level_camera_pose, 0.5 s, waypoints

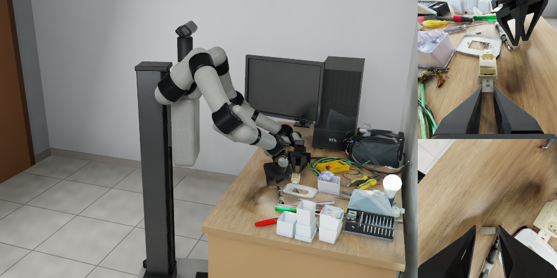R 260 800 1687, -15 87 46, 95 -1 31, 38. L 380 809 1796, -22 50 -84, -97 1 26, 19. Base. Camera 829, 0 34 94, 100 0 0
R565700672485587546595499531038 L595702699478550416403501526019 B500500500

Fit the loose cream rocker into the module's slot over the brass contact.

R564704671485587546595500531039 L595702699478550416403501526015
